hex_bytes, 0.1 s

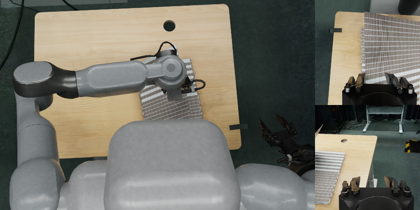R 373 1297 214, -24 63 74, 97 7 25, 61. L 74 1309 313, 17 99 3, -97 17 -18, 48. Camera 1502, 0 98 20, 100 0 0

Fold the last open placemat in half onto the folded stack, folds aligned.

80080080080080080052F7EA7AB8878427FB80F72D
